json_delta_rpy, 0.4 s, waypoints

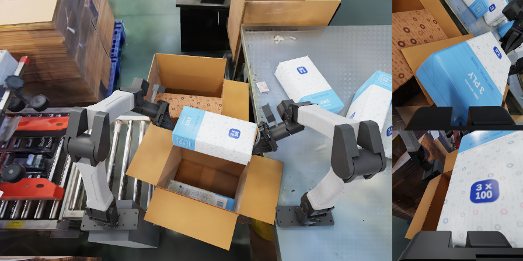R 220 -184 400, -20 86 -46, 83 -10 -54, 0. L 330 130 397, -7 -86 -51, -62 -36 70, 0. Camera -122 46 1212, 48 -1 -88, -2 -100 0

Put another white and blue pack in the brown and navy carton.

{"right": {"position": {"x": 4.8, "y": 7.6, "z": -16.0}, "rotation": {"roll": 2.2, "pitch": -3.9, "yaw": 1.1}}, "left": {"position": {"x": -17.5, "y": -9.2, "z": -15.0}, "rotation": {"roll": 0.1, "pitch": 3.2, "yaw": -1.5}}}
